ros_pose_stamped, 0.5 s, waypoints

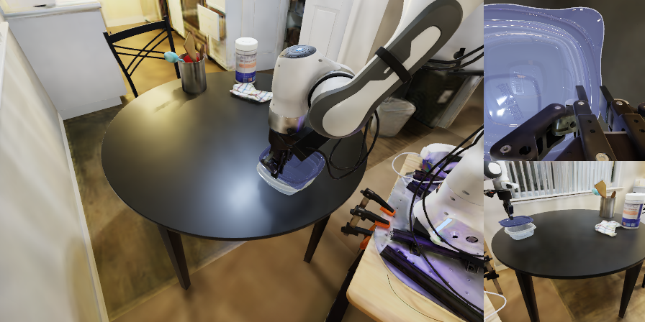R 430 209 105, 0 0 -100, 13 99 0, 17. Camera 208 678 631, 43 -58 -69, -79 -61 2
pose: {position: {x: 0.4302, y: 0.2094, z: 0.1052}, orientation: {x: -0.064, y: -0.998, z: -0.001, w: 0.002}}
gripper: {position: 0.0175}

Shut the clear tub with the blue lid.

pose: {position: {x: 0.4393, y: 0.2039, z: 0.0785}, orientation: {x: -0.062, y: -0.998, z: -0.002, w: 0.004}}
gripper: {position: 0.0000}
